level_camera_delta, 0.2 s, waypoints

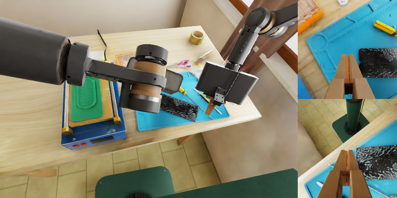R 235 416 204, -19 82 -53, -91 6 41, 0. L 52 403 296, 13 88 46, 94 5 -35, 0. Base. Head -11 60. Camera 489, 7 86 50, 100 -8 0

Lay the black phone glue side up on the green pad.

R499541495498492502500 L511554501500500500501
